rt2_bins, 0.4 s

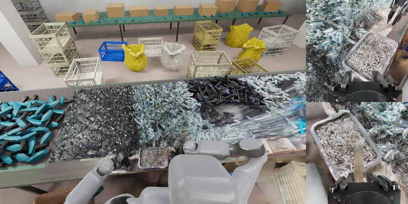R 421 -31 82, 18 40 -90, 91 -40 0, 26. L 358 251 158, 47 -45 -76, -77 -64 -9, 44. Camera -48 77 1264, 67 3 -74, 4 -100 -1

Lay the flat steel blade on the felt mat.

0 123 160 127 128 129 164 255 138 108 119 138 140 94 126
